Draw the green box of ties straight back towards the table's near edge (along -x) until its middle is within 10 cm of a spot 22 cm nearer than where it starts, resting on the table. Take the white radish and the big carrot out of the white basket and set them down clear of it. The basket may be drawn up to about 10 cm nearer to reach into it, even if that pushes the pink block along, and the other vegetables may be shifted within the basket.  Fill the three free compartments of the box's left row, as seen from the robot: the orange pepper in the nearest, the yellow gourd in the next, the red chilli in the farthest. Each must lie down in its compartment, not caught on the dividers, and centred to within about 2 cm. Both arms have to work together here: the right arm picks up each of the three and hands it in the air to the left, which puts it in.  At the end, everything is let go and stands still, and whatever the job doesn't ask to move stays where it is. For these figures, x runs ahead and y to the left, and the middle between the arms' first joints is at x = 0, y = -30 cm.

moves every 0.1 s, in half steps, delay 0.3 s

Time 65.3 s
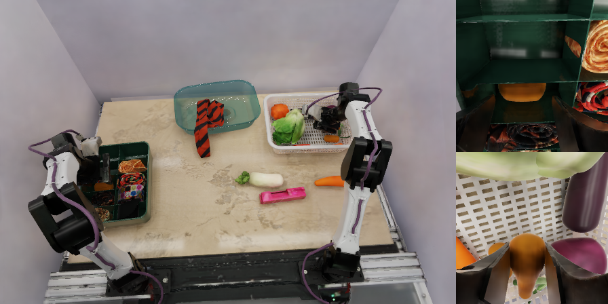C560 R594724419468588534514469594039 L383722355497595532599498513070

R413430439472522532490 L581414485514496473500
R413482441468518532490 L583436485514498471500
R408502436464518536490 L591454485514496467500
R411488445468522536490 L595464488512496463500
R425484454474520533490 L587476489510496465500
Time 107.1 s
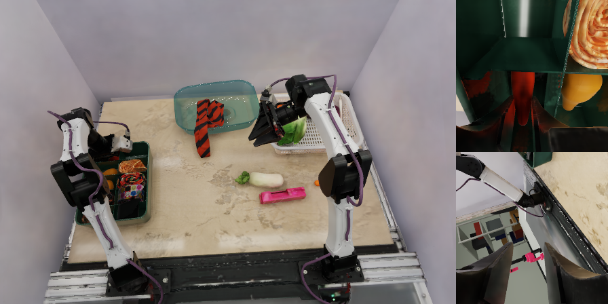C560 R517675368411542481542590504039 L380731383518598508516505401020

L502484498
L502488498
L502494500
hold
hold
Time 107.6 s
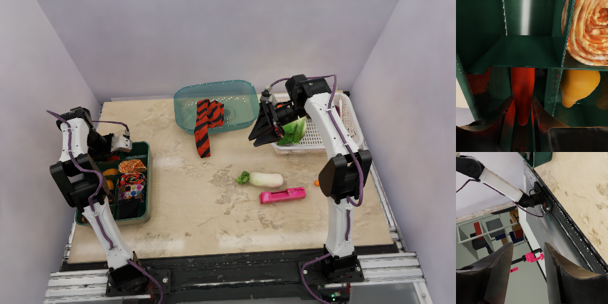C560 R517675368411542481542590505039 L381729382518598509516506401020

hold
L498502504
L498502504
L498502504
L500502504
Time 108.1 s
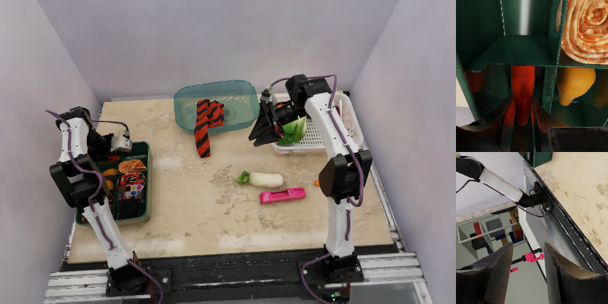C560 R517675367411542481542590505039 L381729382518598508516505401020

L498502504
L498502504
L498486504502500500514
L500470504504500500509
L500432502508500502508
L502402496510500505500
L504372494512500505500
L504350492516500507500
L507388486510500505500
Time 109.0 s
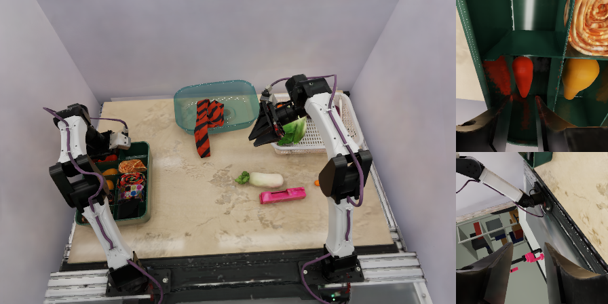C560 R517675367411542481542590505039 L380723384517598511516509402029

L509440479
L512486475492500496500
L507506484492500496500
L504506492
L502510496
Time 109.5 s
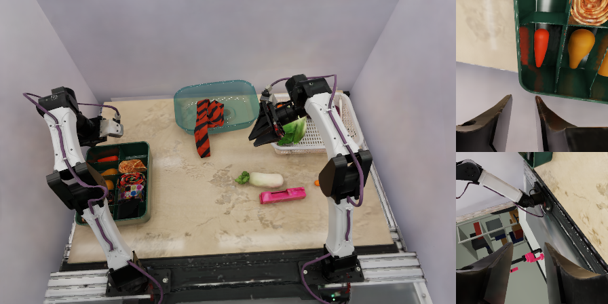C560 R517675367411542481542590505039 L380703385513597521515519403029

L502510498
L500510498
L500508498
L500508498
L500508498
